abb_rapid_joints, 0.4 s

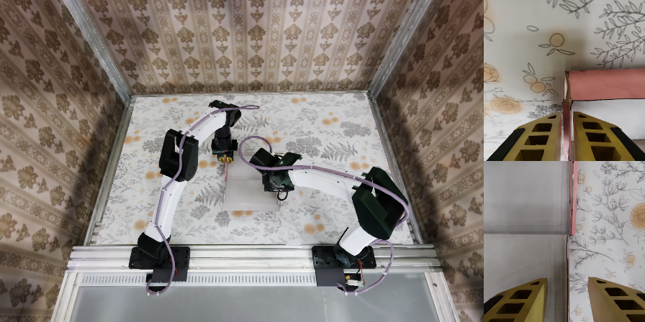R joints 50 92 61 -48 15 47, 236 -95 81, 31 -3 -95, 0 -100 4, 33. L joints -27 141 121 -81 8 -25, 371 92 24, -25 -3 -97, -2 -100 3, 5. Camera -169 0 946, 50 3 -86, 0 -100 -3
T_ROB_R: MoveAbsJ [49.9,91.6,60.5,-48.1,14.8,47.2], vmax, fine, tool0;
T_ROB_R: g_MoveTo 32.9;
T_ROB_L: MoveAbsJ [-26.8,141.2,121.1,-81.5,8.0,-24.6], vmax, fine, tool0;
T_ROB_L: g_MoveTo 5.3;

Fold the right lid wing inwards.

T_ROB_R: MoveAbsJ [50.6,91.8,59.4,-48.2,15.1,48.0], vmax, fine, tool0;
T_ROB_R: g_MoveTo 0.0;
T_ROB_L: MoveAbsJ [-26.8,141.2,121.2,-81.6,8.1,-24.9], vmax, fine, tool0;
T_ROB_L: g_MoveTo 1.4;
